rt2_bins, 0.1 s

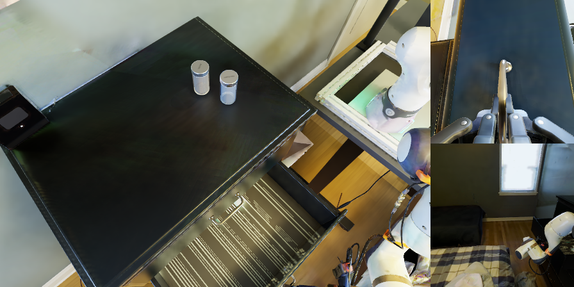R 684 155 -343, 61 -78 -16, 0 -20 98, 10. Camera 831 -2 616, -29 -34 -89, -75 66 -1

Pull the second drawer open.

0 128 128 128 128 128 128 134
